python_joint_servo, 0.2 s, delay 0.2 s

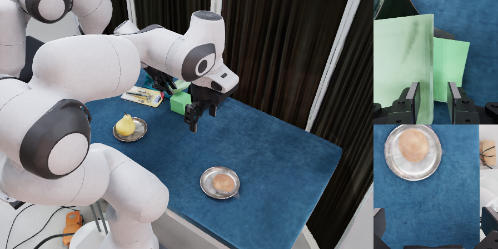R joints 0 -41 0 -155 -1 112 46, 320 -255 302, -3 -2 -100, -100 2 3, 85. L joints -17 19 3 -128 -73 156 83, 572 87 104, 29 -45 -84, -94 -29 -17, 25. Camera -305 -687 1016, 57 45 -69, 62 -79 0
right.servo_j([-0.008, -0.714, 0.001, -2.699, -0.017, 1.954, 0.804])
right.gripper.move(0.085)
left.servo_j([-0.290, 0.338, 0.045, -2.242, -1.270, 2.728, 1.443])
left.gripper.move(0.025)

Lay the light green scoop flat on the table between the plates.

left.servo_j([-0.280, 0.336, 0.040, -2.243, -1.267, 2.727, 1.442])
left.gripper.move(0.000)
